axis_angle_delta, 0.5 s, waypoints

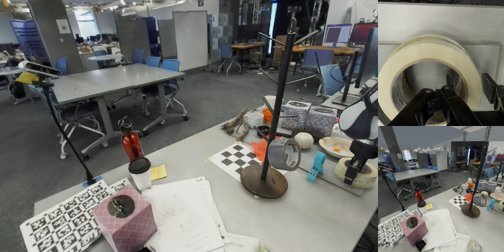R 473 -280 27, 1 -1 -100, 3 100 -1, 42. Camera 441 472 539, 70 -55 -46, -64 -77 -6

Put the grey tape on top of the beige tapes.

position: 0.3 1.4 7.2; rotation: 0.67 -0.26 -0.69 7.3; gripper: 4.3
